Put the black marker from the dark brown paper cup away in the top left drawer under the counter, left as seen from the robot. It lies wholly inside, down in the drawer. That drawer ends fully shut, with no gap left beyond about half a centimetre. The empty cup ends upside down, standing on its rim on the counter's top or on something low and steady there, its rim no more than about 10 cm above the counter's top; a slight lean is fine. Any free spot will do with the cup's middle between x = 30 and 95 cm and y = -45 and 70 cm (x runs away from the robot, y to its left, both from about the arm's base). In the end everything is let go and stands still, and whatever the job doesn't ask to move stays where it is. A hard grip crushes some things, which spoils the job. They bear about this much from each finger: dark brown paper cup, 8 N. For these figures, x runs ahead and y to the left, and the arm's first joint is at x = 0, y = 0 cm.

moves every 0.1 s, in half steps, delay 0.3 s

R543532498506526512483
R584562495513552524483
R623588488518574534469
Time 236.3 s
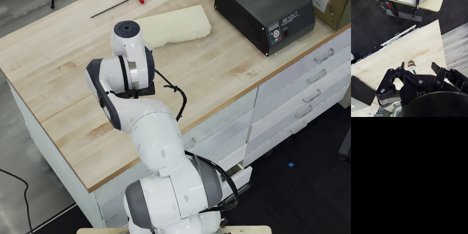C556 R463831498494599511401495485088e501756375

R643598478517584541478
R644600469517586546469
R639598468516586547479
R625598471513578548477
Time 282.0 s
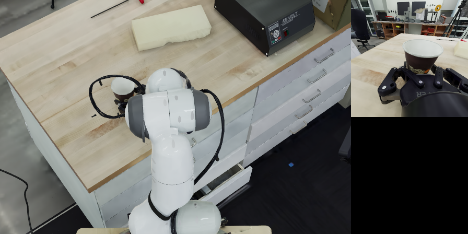C556 R451887542425531559562500579076e497767438

hold
hold
hold
R501464498
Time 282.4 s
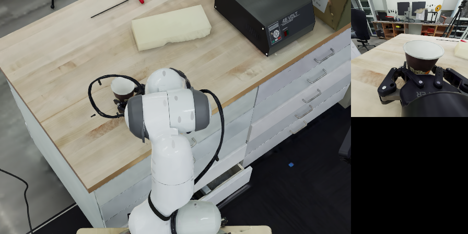C556 R450886542425531559562499579076e497767437

R501426498
R501392498
R499372492
R499404484
R499444480494498501500
R500482478494496501500
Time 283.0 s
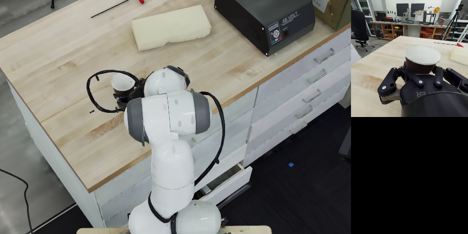C556 R451877544426530560563498578076e497764433

R500506483492496501500
R499512487492496501500
R500510490494496501500
R499506494
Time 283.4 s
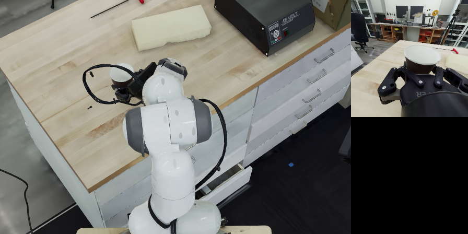C556 R451866543427530561563498577076e497760424

hold
hold
hold
hold
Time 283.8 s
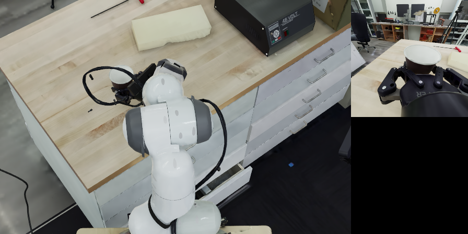C556 R450867542426531559562500578076e497760423

R503500502
R503500502
hold
hold
hold
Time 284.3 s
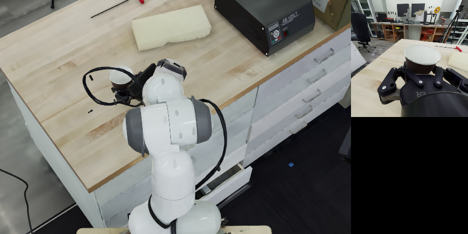C556 R450868541426532559562500578076e497760423

hold
hold
R531484505530490482500
R564468506559480461500
R595452508582474445500
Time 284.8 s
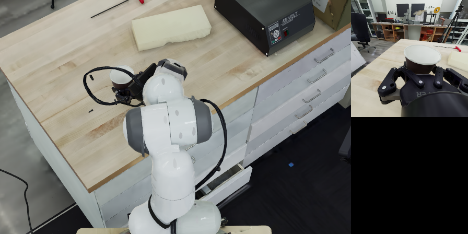C556 R451867541426532559562500578076e498760423

R607442507592474438500
R607436501597474434500
R602436498598474429500
R598444493599474428500
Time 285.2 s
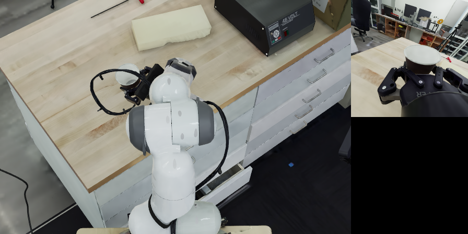C556 R460864543425529560552468580076e500759423

R597452494600476426500
R598464495600478426500
R600474499600480426500
R601486502601484424500
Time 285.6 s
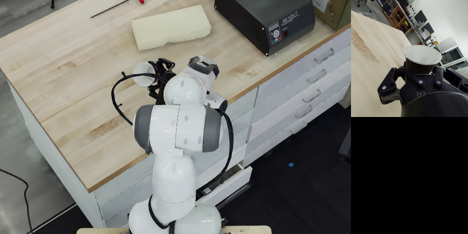C556 R477857545427524563522421557076e504758421

R602498508601486424500
R603514513600488423500
R607526518599490421500
R609534522598492419500
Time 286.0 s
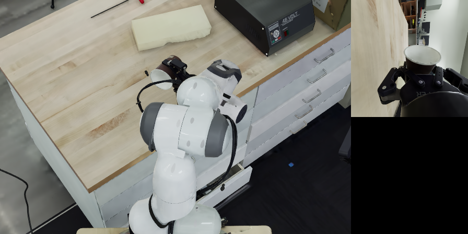C556 R493852544428518568485402511076e508759420

R609538525599494418500
R608538527597496417500
R608540527597500417500
R591548530588504427500
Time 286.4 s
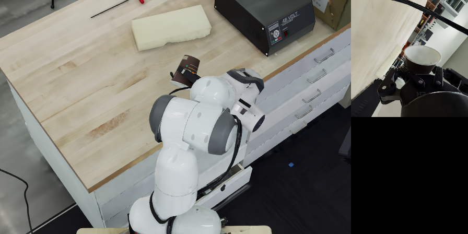C556 R510854543431510572451421464076e513762426

R575558533580508438500
R544576538566514458500
R520588541554516475500
R506590541542516485500
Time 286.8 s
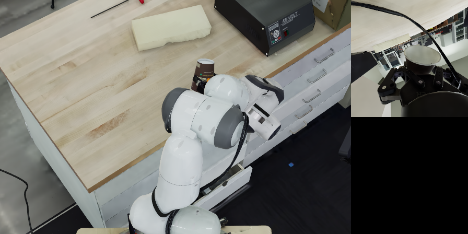C556 R525860544434503575429467438076e520768435

R501584537535514492500
R503564534525510493500
R508546530518508495500
R512522528513508495500
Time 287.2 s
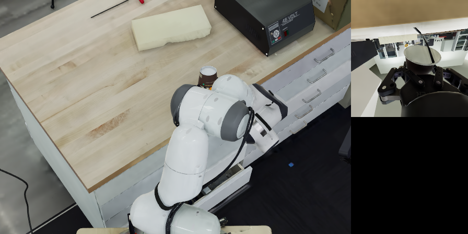C556 R528872546438492578423490437076e525777446

R513504526512506494500e499520516
R510496524510506492500e495510511
R508494523509506494500
R507498522509506494500
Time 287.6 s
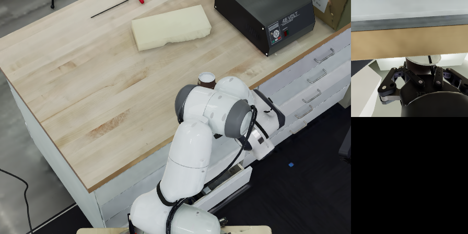C556 R528880547439488578422492438076e527785452

R505498521507506493500
R501502516506504495500
R500504510503502495500
R499504504
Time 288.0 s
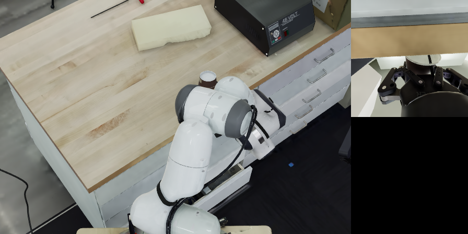C556 R529879548440487579421494439076e527785452

hold
hold
hold
hold
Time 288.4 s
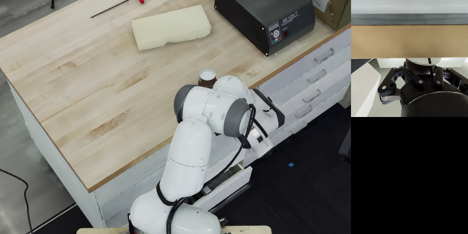C556 R528879550441486579420497440076e527786453

hold
hold
R500498500499500502512
R500498500499500502512
R500498500499500502508
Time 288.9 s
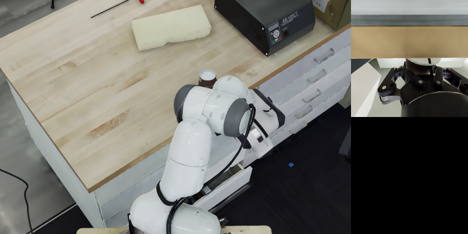C556 R529880550441487580420498440076e527786453

hold
hold
hold
hold
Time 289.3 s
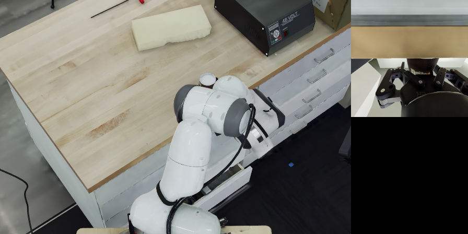C556 R529880550441487580420498440088e527786453

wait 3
R519482472
R542468444
R560454418
R569444397
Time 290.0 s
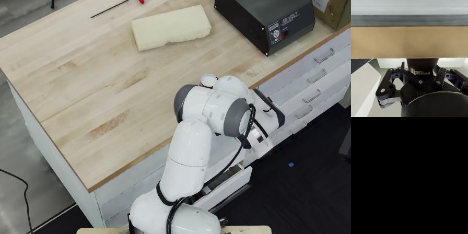C556 R529880550441487580420497440088e527786453

R548452417
R522466444
R496480471
R483490483
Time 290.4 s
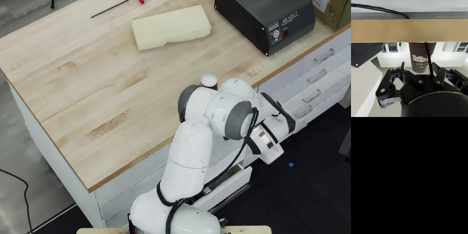C556 R538875541442486580419497441088e529784450

R482494487
R485494487
R488494489
R493494493
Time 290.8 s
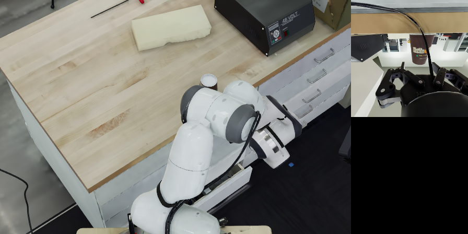C556 R541873537442486581419497442088e530781447

R498496496
hold
hold
R503504502
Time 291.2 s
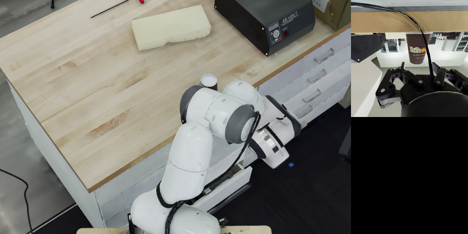C556 R539872536441486579420497440088e530780446

R503504502
R503504502
R503504502
R503504502
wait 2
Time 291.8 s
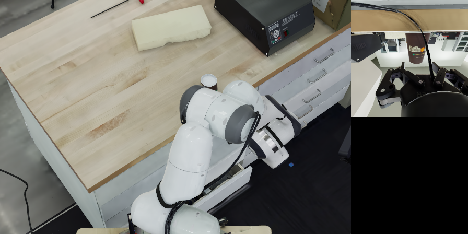C556 R539871536441486579420497440088e530779445

hold
hold
hold
hold
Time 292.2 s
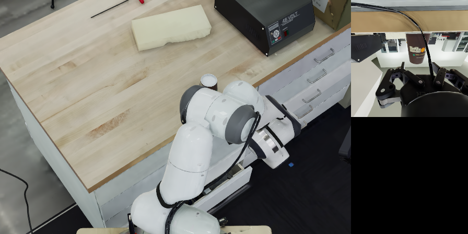C556 R539872536441487580420497440088e530779445

hold
hold
hold
hold
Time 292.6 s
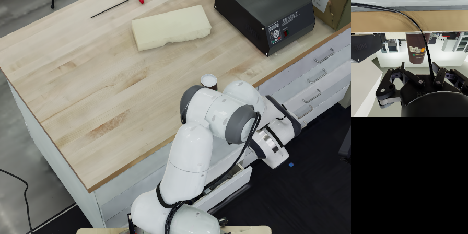C556 R539872536441487580420496440088e530779445

hold
hold
hold
hold
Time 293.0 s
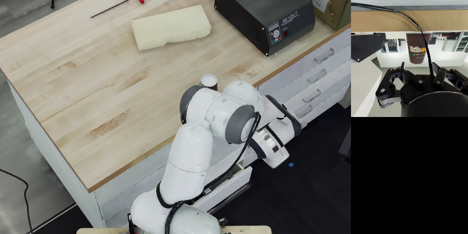C556 R539872536441487580420497440088e530779445

done
